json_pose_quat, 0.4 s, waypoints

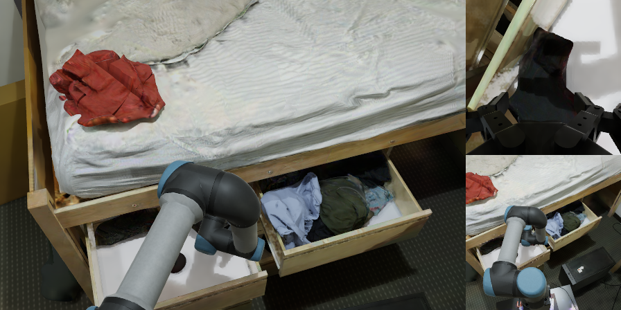R 658 -61 -477, 25 -4 -97, -79 57 -23, 84. Camera -202 -103 1106, 60 0 -80, 0 -100 0
{"arm": {"position": [0.658, -0.061, -0.477], "rotation": [0.103, -0.457, 0.880, -0.076], "gripper": 0.084}}

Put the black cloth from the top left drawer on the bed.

{"arm": {"position": [0.656, -0.071, -0.575], "rotation": [0.082, -0.464, 0.871, -0.140]}}
